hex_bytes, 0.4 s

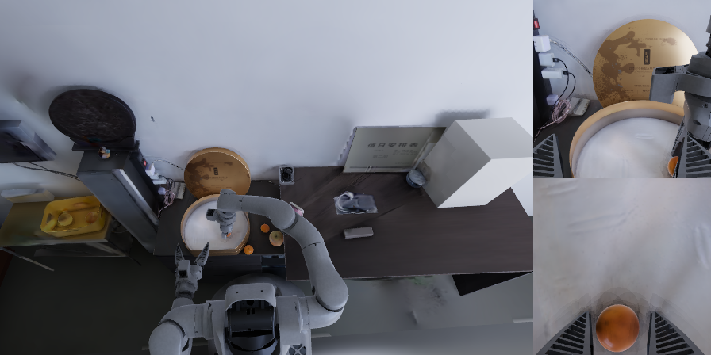R -214 1417 566, -13 99 2, 19 0 98, 58. L -326 1236 430, -6 36 93, 100 2 6, 119. Camera 1457, 0 84 54, 100 0 0

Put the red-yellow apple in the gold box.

7FB7F7758800800800813800800800800800800023
